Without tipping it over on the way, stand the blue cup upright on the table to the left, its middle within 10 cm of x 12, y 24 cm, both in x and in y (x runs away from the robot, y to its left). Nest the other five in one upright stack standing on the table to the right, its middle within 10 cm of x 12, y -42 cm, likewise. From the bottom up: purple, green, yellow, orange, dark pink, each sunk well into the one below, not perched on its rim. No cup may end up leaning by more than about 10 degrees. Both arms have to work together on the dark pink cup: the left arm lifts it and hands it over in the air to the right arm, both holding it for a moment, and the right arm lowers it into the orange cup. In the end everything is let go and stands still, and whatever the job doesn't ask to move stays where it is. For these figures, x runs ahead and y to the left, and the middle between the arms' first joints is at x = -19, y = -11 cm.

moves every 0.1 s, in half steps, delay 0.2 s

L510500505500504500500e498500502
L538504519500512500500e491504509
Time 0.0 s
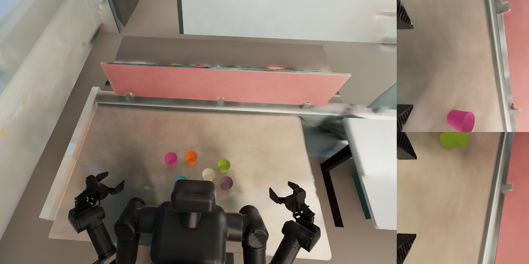C560 R617794335476557579595499530108e574770220 L392801349535558573591499458108e418778237

L575506538502524498500e483506519
L614506551504534498500e476510530
L646508551504542498500e471510536
L672508543504550500500e467510543
L685508526502556500500e463508547
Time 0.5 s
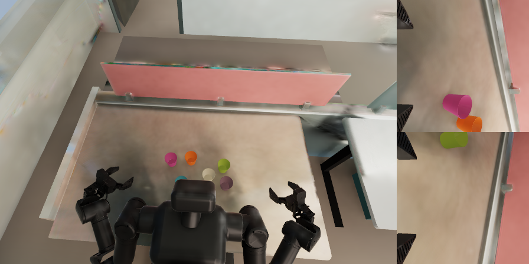C560 R617794335476557579595499530108e574770220 L413802358551557564579499439108e414779242

L691510504502558500500e464506549
L687512478502558500500e467504545
L673514457500554500500e469500542
L652516442498550502500e471498538
L627516434498546502500e475498534
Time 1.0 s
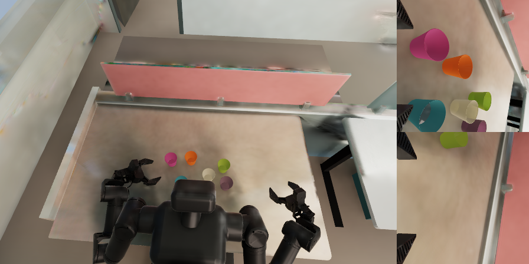C560 R617794335476557579595499530108e574770220 L459805357575557533540501408108e405780252

L601514434500538502500e480496528
L572512444500528502500e485496519
L541508465498518500500e491498513
L515502487500508500500e496500506
hold
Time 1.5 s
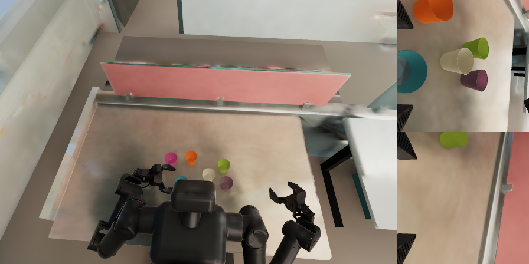C560 R617794335476557579595499530108e574770220 L482809343580559509512500401108e400780259

hold
hold
hold
L506512500500500500484
L512522499500500500484
L514528499498500500487
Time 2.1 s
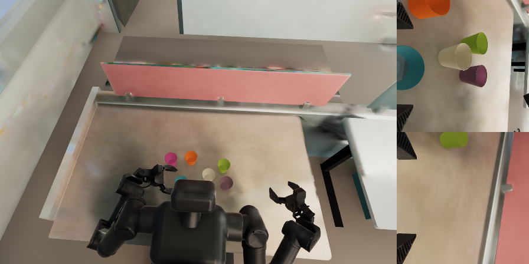C560 R617794335476557579595499530108e574770220 L482809343580559509511501401107e400780259

L514526501500500500493
L514526503
L516526501
L514526501
L514524501
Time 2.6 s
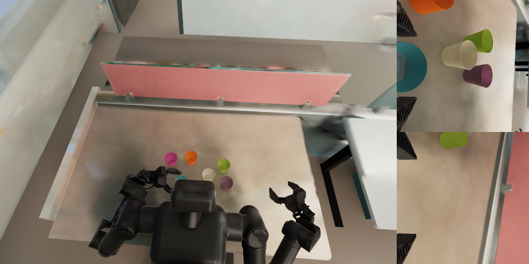C560 R617794335476557579595499530108e574770220 L486817343580559509510501401092e402781260

L508514501
L506506500500498498484
L504504502500498500484
L502502500498500500487
L500500502500500500494
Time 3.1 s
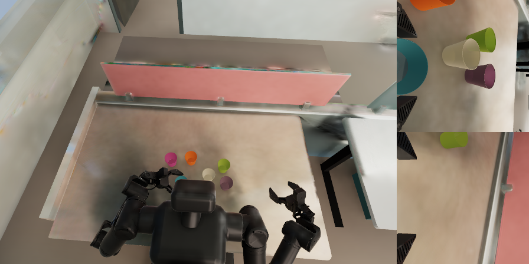C560 R617794335476557579595499530108e574770220 L488820343580559509511500401080e403782260

L500498502
hold
L500470500
L500442500500500500506
L494438502
L486452507
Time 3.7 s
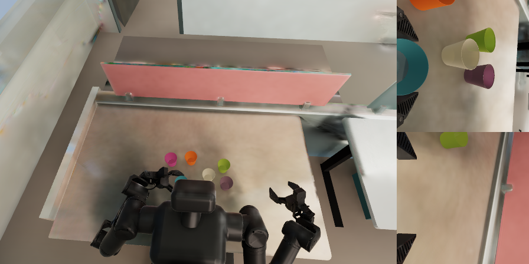C560 R617794335476557579595499530108e574770220 L488815342580559508511499401080e402781260

L488476507
L494490504
hold
hold
hold
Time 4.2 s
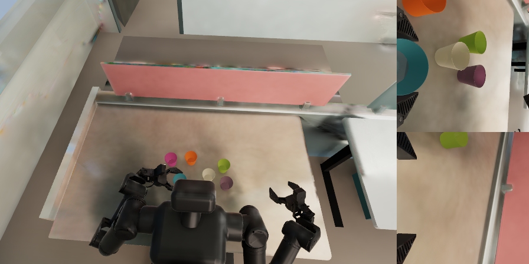C560 R617794335476557579595499530108e574770220 L486809343580559509511500401080e401781260

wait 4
L488504507500496500500e502500496
L456512529498488500500e501498490
L410522553498478500500e501496484
L361530569498466500500e502494474
L324532566498460500500e501490466
L301530553498456502500e501488466
L296522536498454502500e503488464
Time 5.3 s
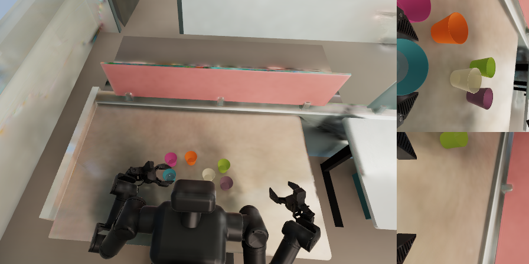C560 R617794335476557579595499530108e574770220 L460813355577558525531499405080e401780256

L311514514500458502500e503488466
L346506500502468502500e502490472
L403504495502480500500e501492484
L460502497500492500500e501498492
L490502499
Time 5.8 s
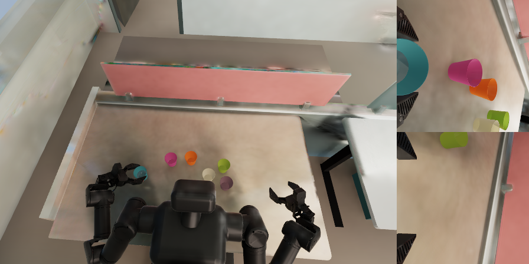C560 R617794335476557579595499530108e574770220 L420816360566559547558500419080e402777250

hold
hold
hold
L500514500
L500524500
L502522500
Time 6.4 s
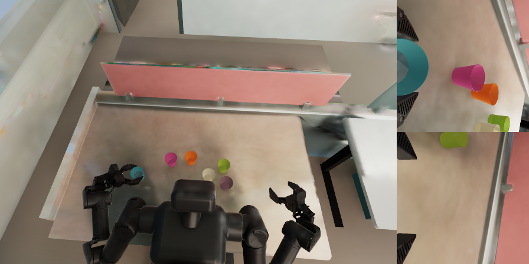C560 R617794335476557579595499530108e574770220 L418816359565559548559500419080e402777249

L502512500500500500514
L502506500502500500512
L502502500500500500527
L502500500500500500521
L502452500500500500514
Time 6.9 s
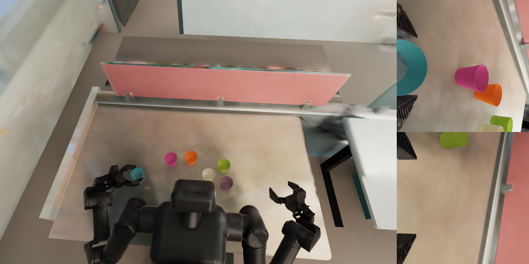C560 R617794335476557579595499530108e574770220 L418819359565559548559500419098e402777249

L502404500500500500506
L498430502
L500480500
L502504496
L502502496
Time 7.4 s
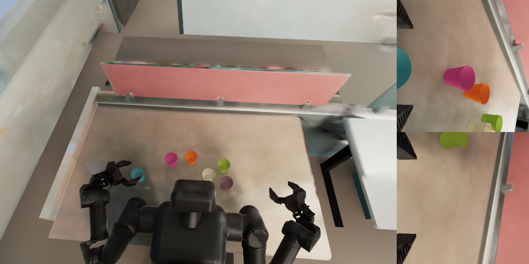C560 R617794335476557579595499530108e575770221 L418807360565559548559501419109e400776249

L500502498
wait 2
R487504509500494500500e504500502
R448512532500480500500e519502509
R396524556500460500500e535502517
R346536564500444500500e548504524
R313546552500436500500e552502530
R295550526498430500500e555500532
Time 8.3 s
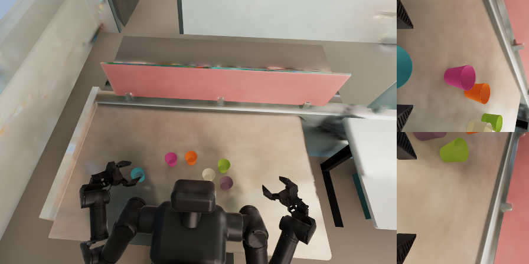C560 R594799346454557568582497557108e582770224 L418807360565559548559500419109e401776249

R299552493496430500500e553496532
R321548471496438500500e546494529
R363540460494452500500e536494523
R415524468496470500500e523496516
R465510485498486500500e511498507
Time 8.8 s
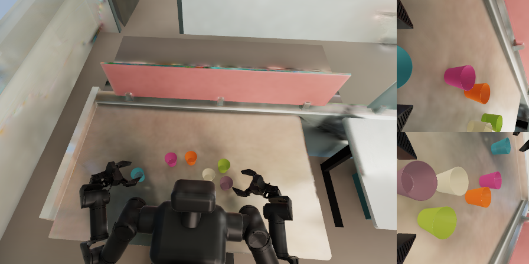C560 R552810342427559536544500590108e592770230 L418807360565559548559500419109e401776249

R492504497
hold
hold
hold
hold
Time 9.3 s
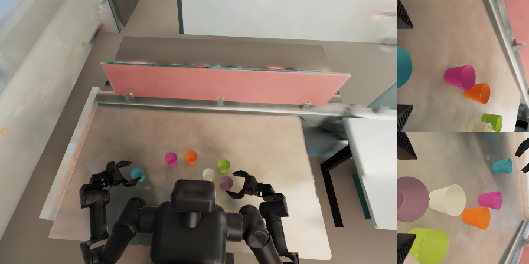C560 R549811341426559532540500592108e594770232 L418807360565559548559500419109e401776249

R489526509500500500484
R477548518500500500484
R475544516500500502486
R485520507500500502477
R494508502500500500483
R498502502500500500488
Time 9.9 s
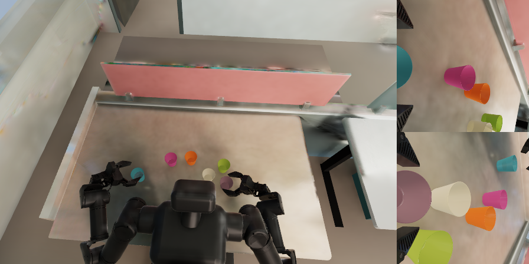C560 R546819344426559532540500592089e593772234 L418807360565559548559500419109e401776249

R498498502500500500495
R500470502
R500440500
R508438505
R515454509502500500506
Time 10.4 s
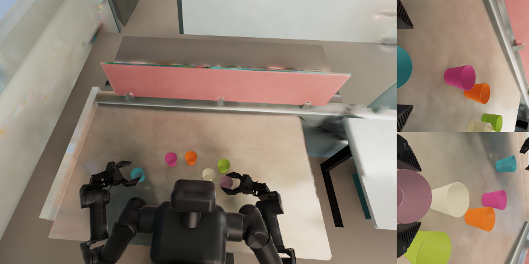C560 R545813344426559532540501592080e594772235 L418807360565559548559500419109e401776249

R511476507
R504490506
hold
hold
R534506525502514500500e492508503
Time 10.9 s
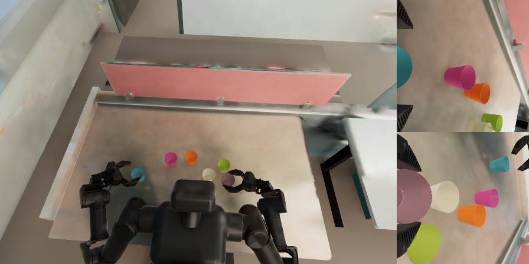C560 R547808345426559532540500592080e594772236 L418807360565559548559500419109e401776249

R612526574502540498500e477522514
R672542599500562500500e466534527
R652534577500552502500e472530524
R571514533500524502500e485514513
R517502511500506500500
hold
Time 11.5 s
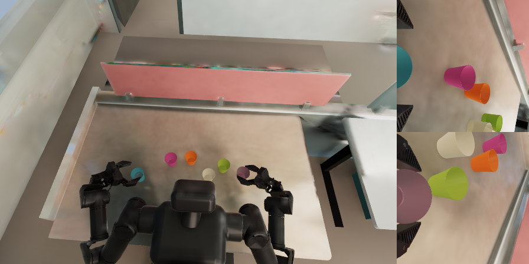C560 R575815361441559555569500573080e590776239 L418807360565559548559500419109e401776249

hold
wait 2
R500512500
R500526500
R500524500500502502514
R500512500500502502513
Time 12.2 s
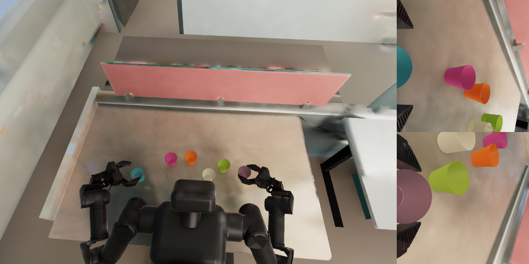C560 R576817361442559556569500573080e590777240 L418807360565559548559500419109e401776249

R500502500500500500526
R500498500500500500520
R500462498500500500513
R500428498500500500505
R502444502
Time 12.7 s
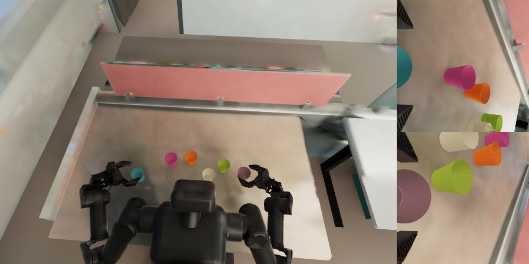C560 R575816361441559556569501572107e589777240 L418807360565559548559500419109e401776249

R502482502
hold
hold
R485502507500496500500e501504508
R444506522500490502500e500514530
R397510538500482502500e498522552
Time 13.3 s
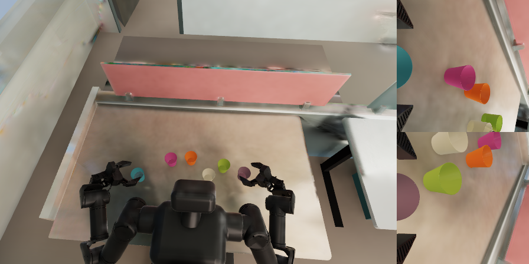C560 R573810362441559555568500573108e590778243 L418807360565559548559500419109e401776249

R371508542500476502500e497526564
R376502535500476500500e497522564
R415498522502484498500e497514544
R463496511502494500500e499506518
R492500503
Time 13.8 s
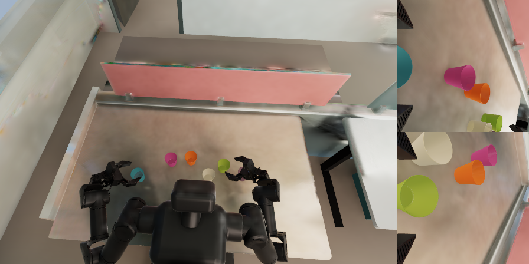C560 R549811370433559545556500583108e590781252 L418807360565559548559500419109e401776249

hold
hold
hold
R489526513500498500484
R476550526500500500484
R476546522498500500487
